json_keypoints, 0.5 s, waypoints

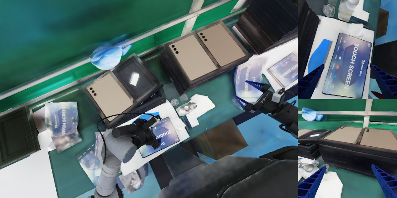R 244 -424 243, 91 34 -26, 35 -94 0, 103. L 242 59 151, -6 -56 -83, -94 -24 22, 103. Camera 267 81 866, 19 -9 -98, -42 -91 0
{"right": {"points": [135.0, -464.8, 273.6, 222.3, -366.6, 242.8, 265.3, -482.3, 243.1]}, "left": {"points": [248.8, 125.6, 250.4, 183.6, 44.2, 164.8, 300.2, 73.6, 137.0]}}

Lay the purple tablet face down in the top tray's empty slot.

{"left": {"points": [248.5, 126.2, 180.7, 183.4, 44.8, 95.0, 300.0, 74.3, 67.2]}}
